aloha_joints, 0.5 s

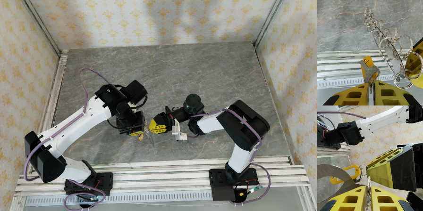R joints 38 101 33 72 -77 -68, 163 29 187, -42 91 2, 28 10 95, 3. L joints -44 83 79 -79 15 -54, 148 81 194, -11 -26 -96, 13 -96 25, 3. Camera -170 -3 975, 48 0 -88, -3 -100 -2
[-0.767, 1.446, 1.384, -1.380, 0.267, -0.951, 0.04, 0.664, 1.756, 0.584, 1.256, -1.338, -1.195, 0.04]

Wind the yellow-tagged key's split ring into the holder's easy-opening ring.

[-0.767, 1.446, 1.386, -1.374, 0.266, -0.951, 0.00, 0.664, 1.757, 0.584, 1.261, -1.340, -1.195, 0.00]
